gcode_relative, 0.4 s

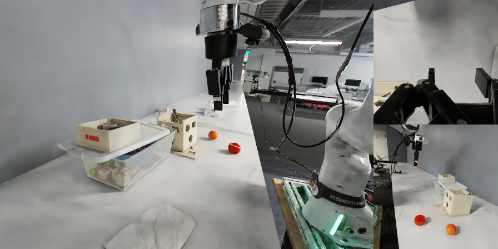R 382 121 282, -14 -13 -98, 17 97 -15, 56. Camera 347 609 362, 24 -93 -29, -96 -27 8

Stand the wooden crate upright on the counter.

G91 G1 X57.1 Y15.9 Z-7.8 A1.6 B-2.6 C0.5 S37.1
